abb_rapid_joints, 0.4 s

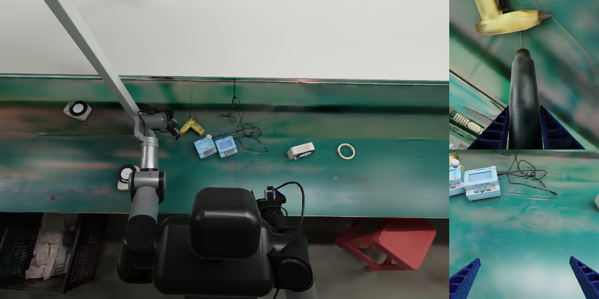R joints 47 -21 14 -144 -7 31 -87, 247 -212 151, 81 14 -57, 16 -99 -2, 103. L joints -58 20 13 -46 14 66 -127, 623 286 149, 46 -4 -89, -58 74 -33, 35. Camera 45 -18 1282, 34 -1 -94, 2 -100 1
T_ROB_R: MoveAbsJ [47.3,-21.4,14.4,-143.5,-6.6,31.3,-86.6], vmax, fine, tool0;
T_ROB_R: g_MoveTo 103.4;
T_ROB_L: MoveAbsJ [-58.0,20.1,12.7,-45.9,13.5,66.3,-127.4], vmax, fine, tool0;
T_ROB_L: g_MoveTo 35.0;

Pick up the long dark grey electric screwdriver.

T_ROB_L: MoveAbsJ [-57.9,20.5,13.5,-46.8,15.3,68.6,-126.1], vmax, fine, tool0;
T_ROB_L: g_MoveTo 0.0;
